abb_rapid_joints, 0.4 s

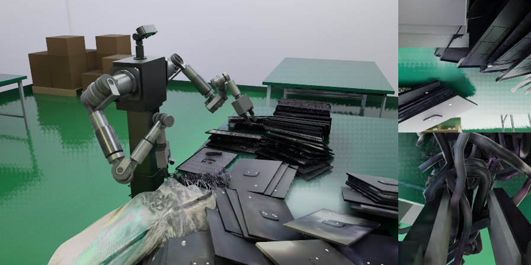R joints 129 -70 -130 -122 47 128 45, 243 -234 94, 10 2 -99, 29 -96 1, 16. L joints -133 -80 149 -113 -15 107 123, 580 225 273, 56 -4 -83, 12 99 3, 80. Camera 944 -1677 905, -32 88 -34, 94 34 0
T_ROB_R: MoveAbsJ [129.2,-70.4,-129.8,-122.3,46.9,127.9,45.5], vmax, fine, tool0;
T_ROB_R: g_MoveTo 15.7;
T_ROB_L: MoveAbsJ [-132.7,-80.2,148.8,-112.7,-14.5,106.6,123.2], vmax, fine, tool0;
T_ROB_L: g_MoveTo 80.0;

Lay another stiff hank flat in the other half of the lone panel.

T_ROB_R: MoveAbsJ [130.6,-71.7,-128.8,-122.5,47.5,129.0,45.8], vmax, fine, tool0;
T_ROB_R: g_MoveTo 8.9;
T_ROB_L: MoveAbsJ [-133.0,-81.3,147.3,-112.3,-14.2,107.4,124.1], vmax, fine, tool0;
T_ROB_L: g_MoveTo 79.9;
